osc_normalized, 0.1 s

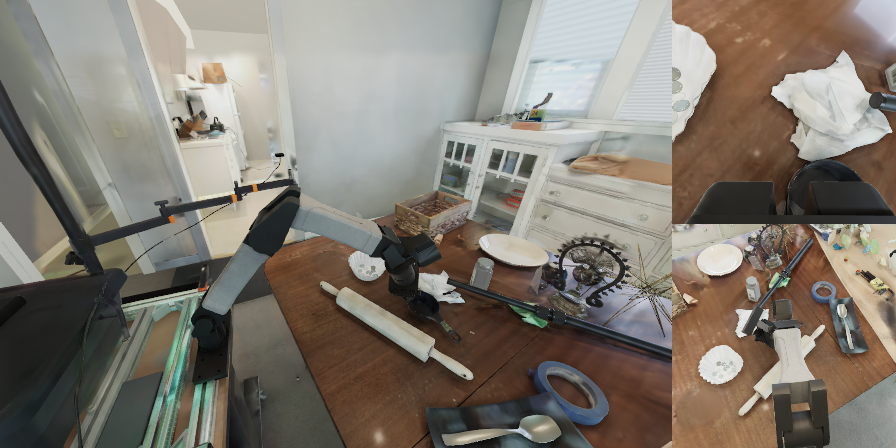R 522 -68 44, 50 36 -79, 73 -66 17, 2. Camera 184 -478 555, 27 84 -47, 95 -32 -3

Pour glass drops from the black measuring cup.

[0.000, 0.000, 0.000, 0.000, 0.000, 0.000, 1.00]
